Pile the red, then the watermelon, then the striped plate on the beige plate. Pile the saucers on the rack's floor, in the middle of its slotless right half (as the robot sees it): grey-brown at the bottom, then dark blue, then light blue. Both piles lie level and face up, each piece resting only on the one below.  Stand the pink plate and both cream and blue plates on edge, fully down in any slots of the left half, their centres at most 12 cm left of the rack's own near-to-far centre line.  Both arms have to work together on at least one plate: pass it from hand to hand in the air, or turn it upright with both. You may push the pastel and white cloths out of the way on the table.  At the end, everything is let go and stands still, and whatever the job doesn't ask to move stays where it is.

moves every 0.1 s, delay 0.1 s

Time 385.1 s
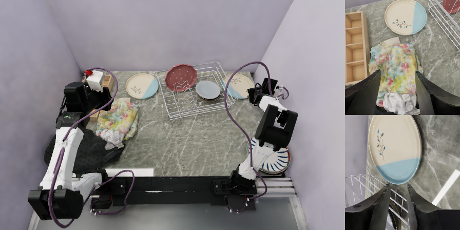C558 R614716419524566571526566430027 L431670378523543587597500475054

R504526496495513509500
R504521497496510507500
R502521502497508505500
R502519505498505503500
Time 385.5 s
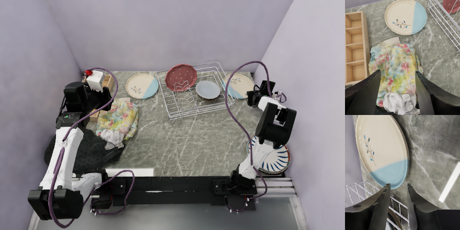C558 R615722418525571566514564425027 L431670378523543587597500475054

R501517508499504501500
R502513510500503500500
R502507513502503500500
R502502516503502499500
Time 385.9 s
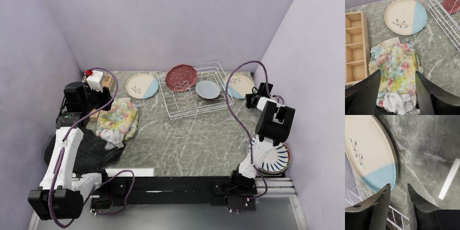C558 R615729417524575561510561421027 L431670378523543587597500475054

R501500518504502499500
R500501518504501499500
R499502516504501499500
R500500514504501499500
